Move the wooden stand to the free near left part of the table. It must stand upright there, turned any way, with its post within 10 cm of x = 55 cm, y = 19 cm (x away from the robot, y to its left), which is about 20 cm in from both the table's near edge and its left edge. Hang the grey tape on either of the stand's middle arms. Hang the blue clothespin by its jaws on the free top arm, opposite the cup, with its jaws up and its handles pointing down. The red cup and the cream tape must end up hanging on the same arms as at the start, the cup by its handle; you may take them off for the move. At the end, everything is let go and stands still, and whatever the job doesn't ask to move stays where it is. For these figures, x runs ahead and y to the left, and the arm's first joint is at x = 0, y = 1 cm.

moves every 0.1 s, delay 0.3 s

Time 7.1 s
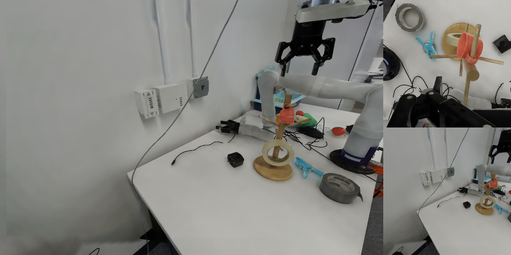C527 R587530381502600501403502525086e638466273

R499496504498503501500
R499496503498503501500
R499496503
R500496502
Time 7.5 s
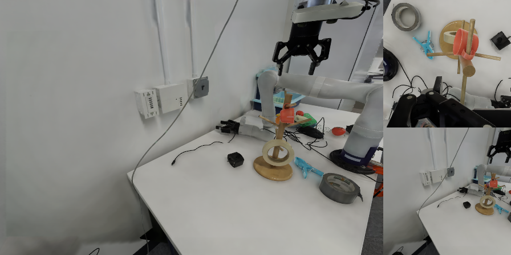C527 R586530384501600501404501528086e637468275

R500497502
R500498502
hold
hold
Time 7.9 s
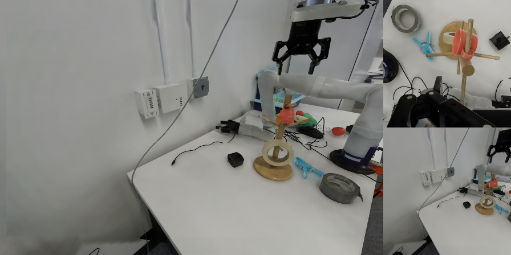C527 R586530384501600500404501529086e637468276

hold
hold
hold
hold
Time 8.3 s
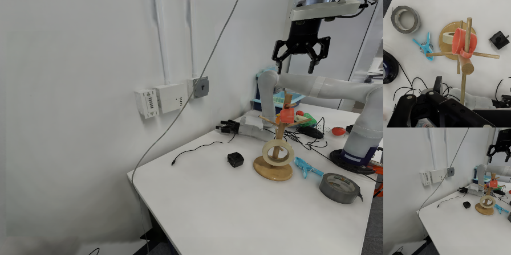C527 R586529385500600499405500530086e637469277

R501514502501502500472
R502528505501503500472
R503532506501503500476
R503537506501503500483
R503534504501502500492
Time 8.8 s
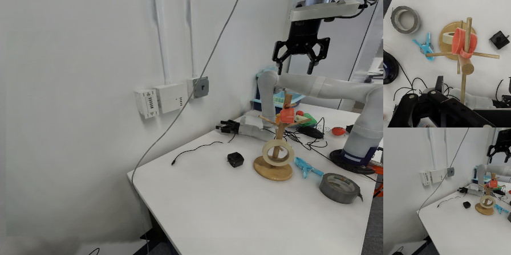C527 R586531385500600499405501531073e637469277

R502530503
R502521501
R502518500
R501515500
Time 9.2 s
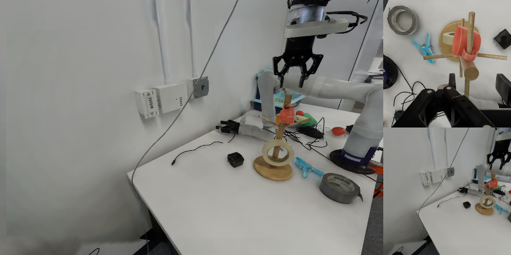C527 R586540386501600498406502533055e636470279

R501515500
R501514500
R501514500
R501514499
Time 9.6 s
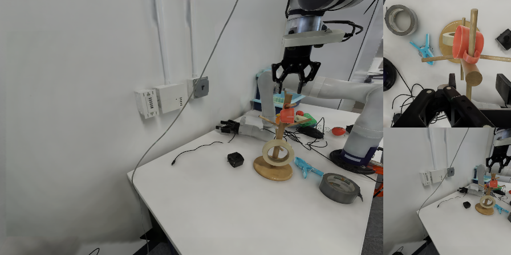C527 R587545387501600498406502534055e636471279

R501514499
R501512499
R500509499
R500506500
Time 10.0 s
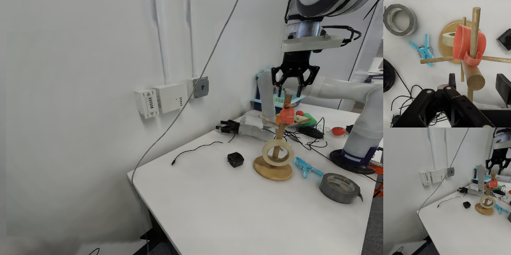C527 R587548387501600498406502534055e636471279

R500504500
R500503500
R500503499
R501501497
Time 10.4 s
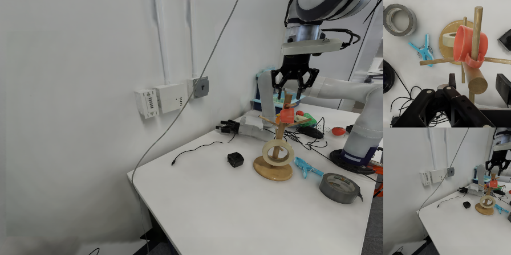C527 R587550387501600498406502534055e636471279

R501499497
R501497496
R501496497
R500497497
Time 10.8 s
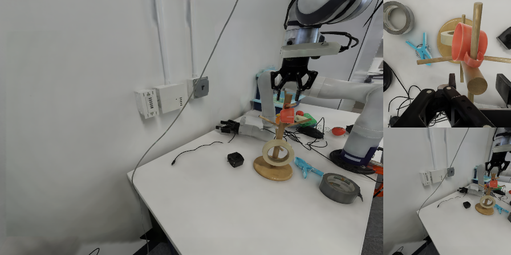C527 R587551387501600499406501534055e636471279

hold
hold
hold
R500501502
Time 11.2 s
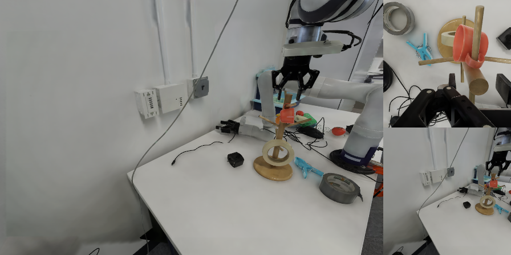C527 R587550386500600500406501534055e636470278

R501501502
R501501502
R500501502
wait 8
R500500502500500500460
R500500502500500500460
R500499501500500500460
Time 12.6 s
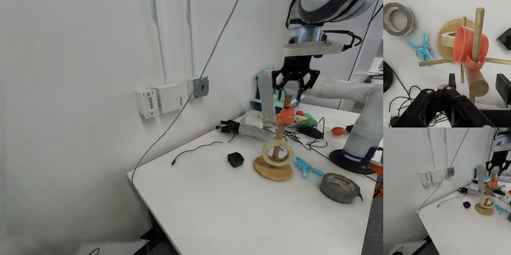C527 R587550386501600500406501534055e636470278

R499499501500500500460
R499499501500500500467
R500499501500500500476
R500499501500500500476
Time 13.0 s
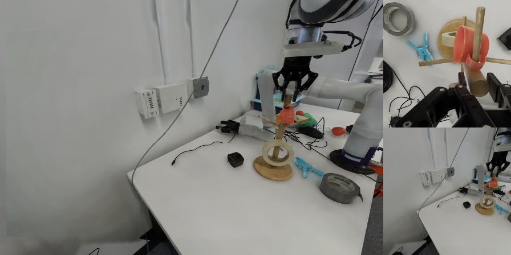C527 R587551386501600500406501534028e636470278

R500499501500500500476
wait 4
R500489500
R500480500
R500470500
R501462498
R501468498
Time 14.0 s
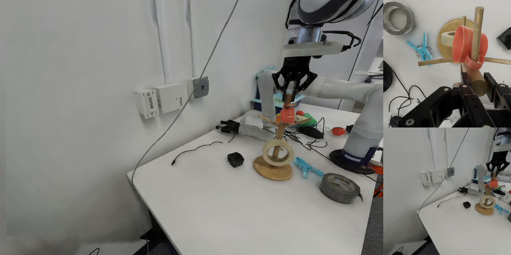C527 R587550387501600500406501534024e636470278

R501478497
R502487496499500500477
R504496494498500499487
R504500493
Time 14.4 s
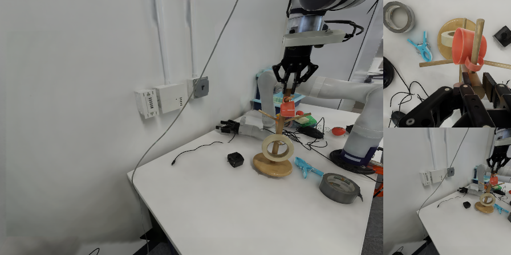C527 R586543388500600501406500534018e636470278

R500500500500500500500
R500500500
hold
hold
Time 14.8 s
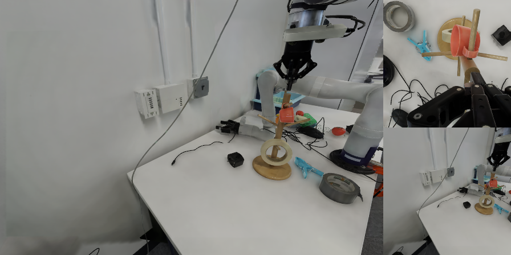C527 R586541388500600501406500534000e636470278

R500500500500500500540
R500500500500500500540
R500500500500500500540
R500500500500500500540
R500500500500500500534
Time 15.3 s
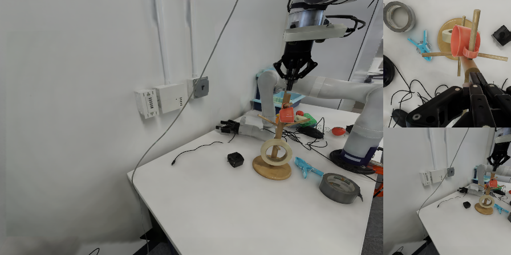C527 R586541388500600501406500534008e636470278

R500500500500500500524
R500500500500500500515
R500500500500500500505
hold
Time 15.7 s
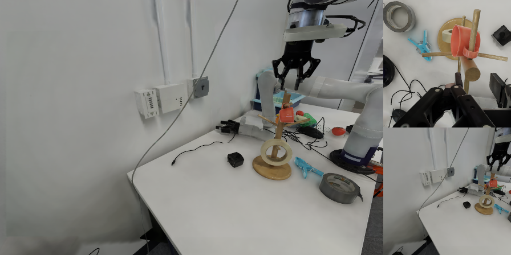C527 R586541388500600501406500534050e636470278

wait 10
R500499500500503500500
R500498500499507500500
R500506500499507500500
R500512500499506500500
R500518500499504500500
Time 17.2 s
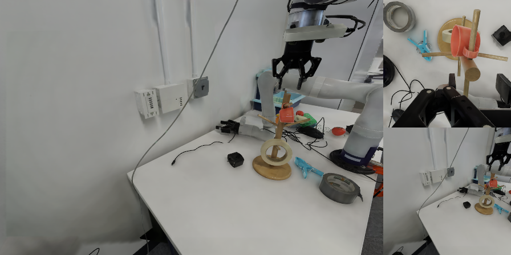C527 R586541388500600501406500535056e636470278

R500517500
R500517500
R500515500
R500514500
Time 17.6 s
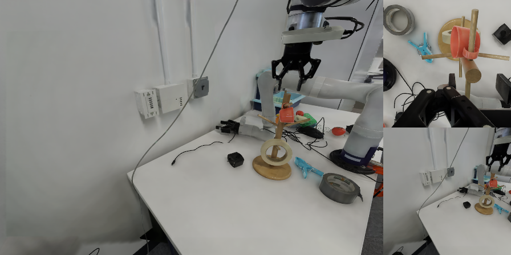C527 R586543388501600500407501538056e636470279

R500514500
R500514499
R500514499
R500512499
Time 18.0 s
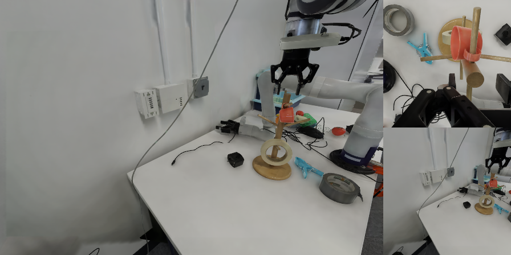C527 R586547388501600499408501538056e636471279

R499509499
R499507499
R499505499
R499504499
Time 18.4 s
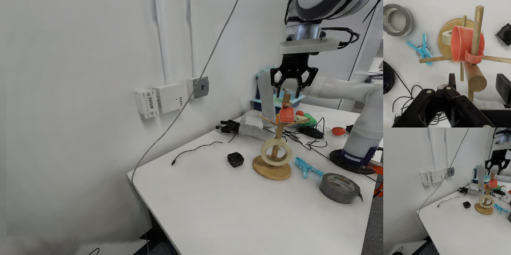C527 R586549388501600499408501538056e636471279

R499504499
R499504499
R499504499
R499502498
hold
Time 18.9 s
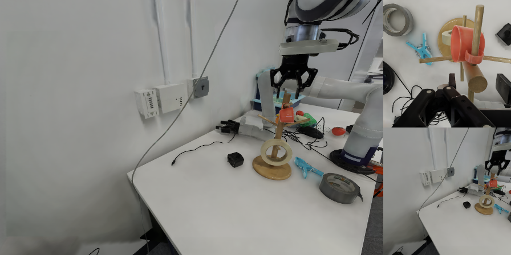C527 R586550388501600500408501539056e636471279

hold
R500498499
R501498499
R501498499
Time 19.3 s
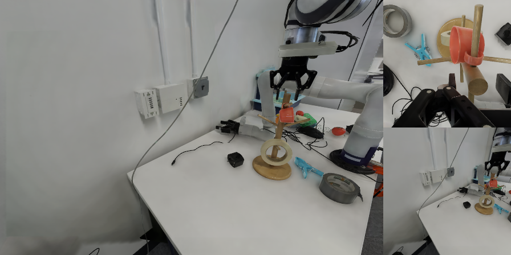C527 R586551388500600500408500540056e636471279

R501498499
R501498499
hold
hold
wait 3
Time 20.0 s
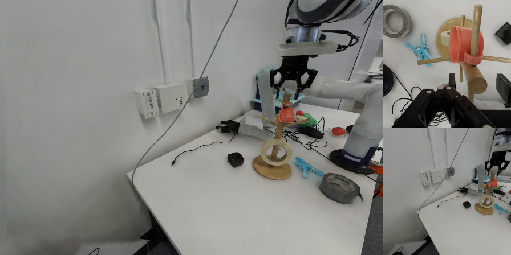C527 R586550388500600500408500540056e636471279

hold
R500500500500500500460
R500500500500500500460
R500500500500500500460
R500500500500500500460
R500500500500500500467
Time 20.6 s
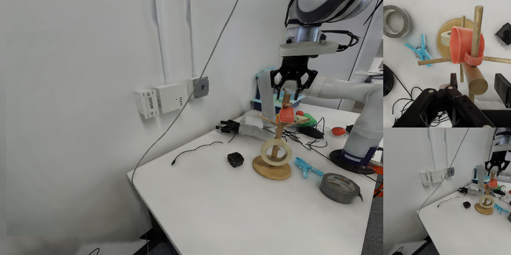C527 R586550388500600500408500540042e636471279

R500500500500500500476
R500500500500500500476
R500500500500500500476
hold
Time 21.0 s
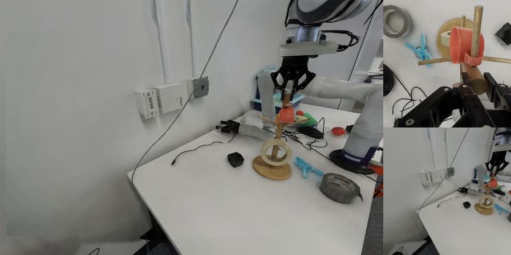C527 R586550388500600500408500540024e636471279

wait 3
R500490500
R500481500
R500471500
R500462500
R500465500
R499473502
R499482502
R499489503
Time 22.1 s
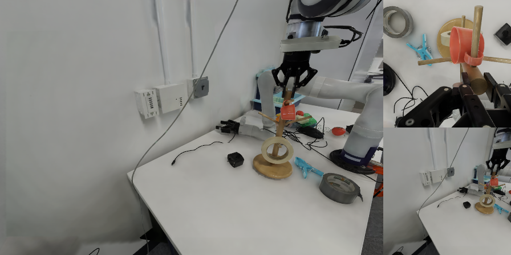C527 R586546387500600500408500540024e636470278

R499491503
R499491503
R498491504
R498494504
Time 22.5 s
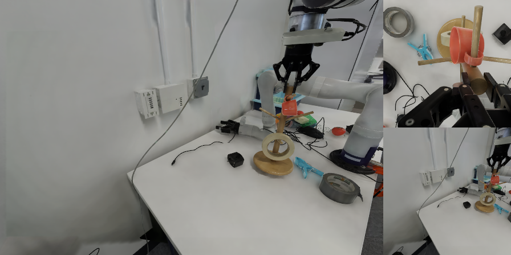C527 R586543387500600500408500540024e636470277

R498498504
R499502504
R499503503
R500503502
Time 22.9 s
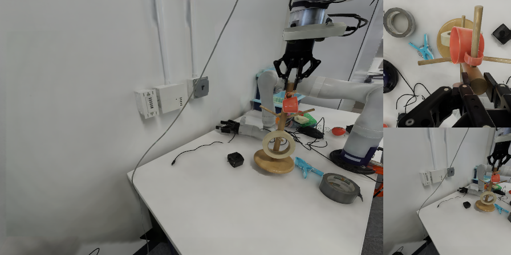C527 R586540387500600500408500540024e636470278

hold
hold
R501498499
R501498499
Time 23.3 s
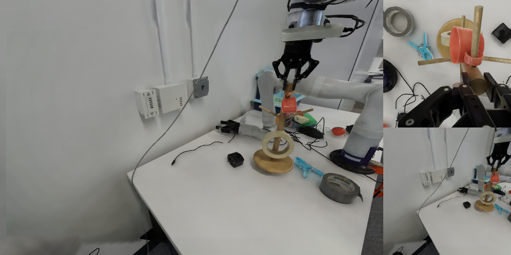C527 R586541388500600500408500540024e636471279

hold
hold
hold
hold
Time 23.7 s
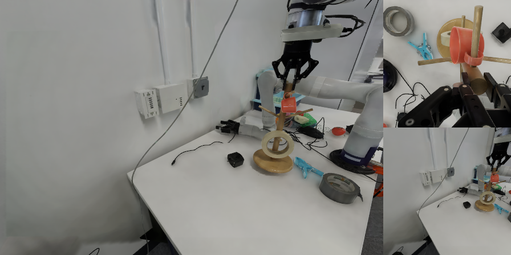C527 R586540388500600500408500540024e636470278

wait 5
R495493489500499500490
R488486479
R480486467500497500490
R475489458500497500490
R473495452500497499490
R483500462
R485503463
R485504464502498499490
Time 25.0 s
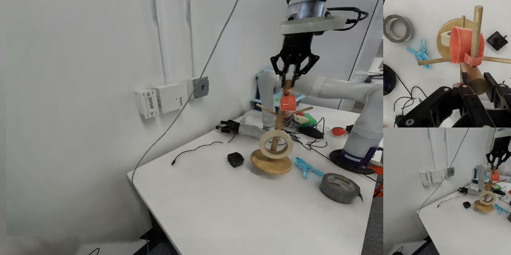C527 R580536381499600499408500538024e636468275

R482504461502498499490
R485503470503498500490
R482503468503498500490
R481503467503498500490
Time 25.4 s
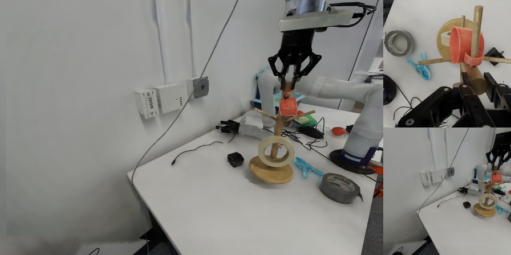C527 R574536370500600498407501537024e636465269

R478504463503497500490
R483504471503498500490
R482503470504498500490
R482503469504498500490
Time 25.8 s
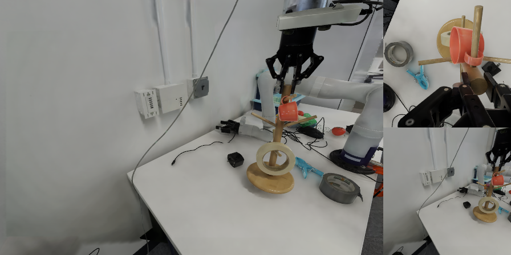C527 R566536358500600497406501535024e637462263

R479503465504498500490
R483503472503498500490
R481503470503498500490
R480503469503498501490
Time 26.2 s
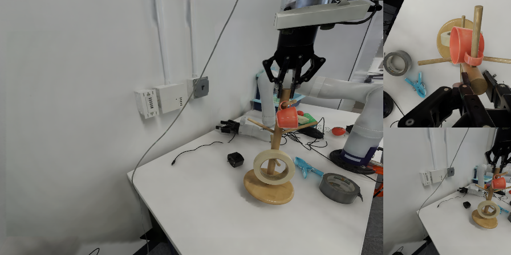C527 R561536350501600497406501533024e638460260

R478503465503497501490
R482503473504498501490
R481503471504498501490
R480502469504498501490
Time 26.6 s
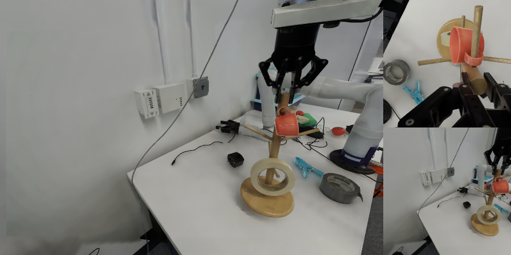C527 R555536340501600497405502532024e638459256

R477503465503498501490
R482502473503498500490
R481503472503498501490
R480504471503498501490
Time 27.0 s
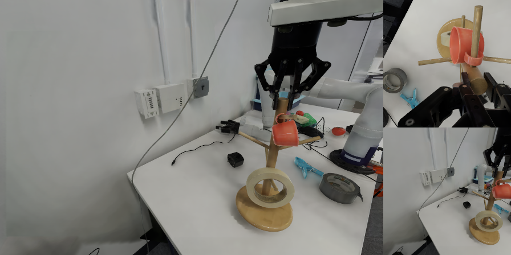C527 R548536329501600497405502530024e638458253

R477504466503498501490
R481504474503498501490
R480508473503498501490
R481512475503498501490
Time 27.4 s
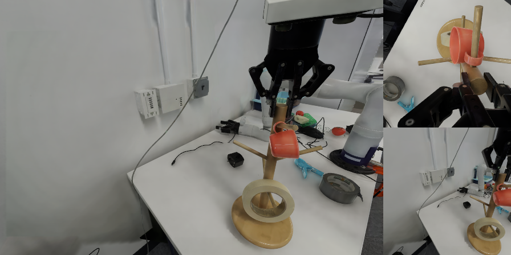C527 R542536321501600497404502528024e638458251

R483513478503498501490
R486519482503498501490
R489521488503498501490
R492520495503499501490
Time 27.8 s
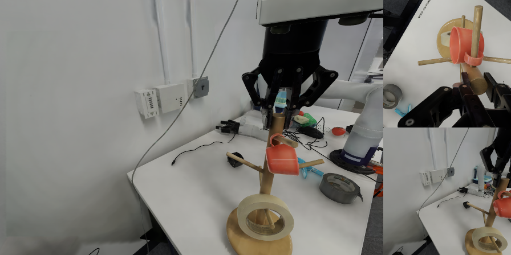C527 R537537311501600497404502527024e637458249

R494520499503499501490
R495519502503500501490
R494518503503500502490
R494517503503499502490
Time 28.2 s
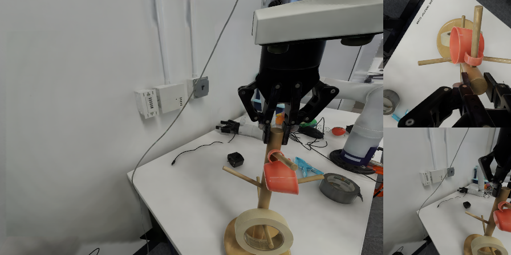C527 R534542306502600497403502525024e636458248

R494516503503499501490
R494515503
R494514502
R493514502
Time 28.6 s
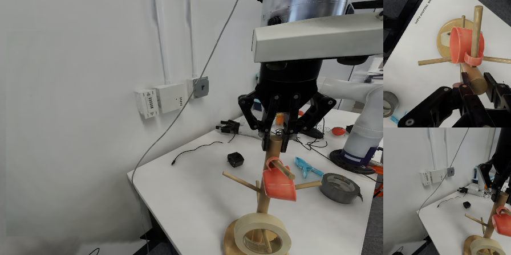C527 R534546306501600498403502526024e636458248

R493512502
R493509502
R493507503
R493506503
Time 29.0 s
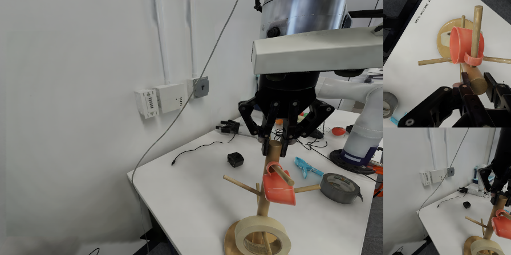C527 R535548306502600498403502525024e636458248

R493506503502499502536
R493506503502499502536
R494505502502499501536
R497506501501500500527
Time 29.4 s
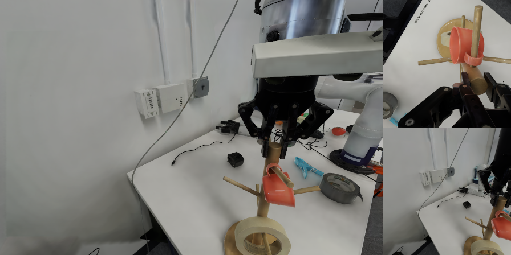C527 R534549307501600499403502525024e636458248

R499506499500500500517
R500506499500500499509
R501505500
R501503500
